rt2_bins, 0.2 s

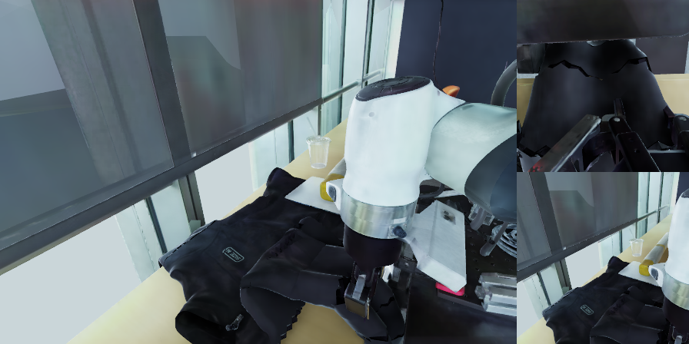R 388 265 62, 0 0 -100, -1 100 0, 35. Camera 341 578 444, 54 -73 -41, -82 -56 -9

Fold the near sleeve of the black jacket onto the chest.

0 128 128 128 128 128 128 255
